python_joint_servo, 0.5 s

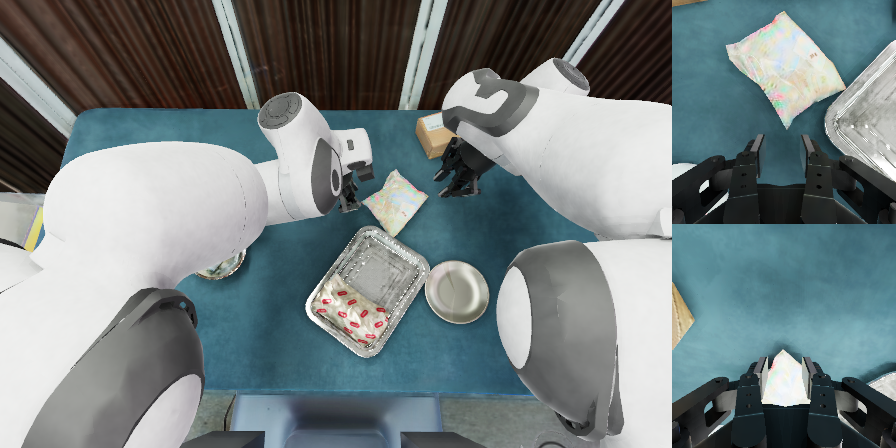R joints 9 31 -15 -110 36 129 6, 596 -248 78, -6 34 -94, -99 -15 1, 32. L joints -17 30 -8 -116 -30 153 38, 568 -48 81, 5 -34 -94, -99 -15 0, 32. Camera 199 -19 834, 37 1 -93, 0 -100 -1
right.servo_j([0.152, 0.543, -0.260, -1.927, 0.628, 2.252, 0.099])
right.gripper.move(0.032)
left.servo_j([-0.305, 0.521, -0.138, -2.021, -0.523, 2.676, 0.665])
left.gripper.move(0.032)

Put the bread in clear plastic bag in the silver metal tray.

right.servo_j([0.138, 0.633, -0.211, -1.902, 0.659, 2.322, 0.052])
left.servo_j([-0.337, 0.627, -0.147, -1.983, -0.542, 2.766, 0.640])
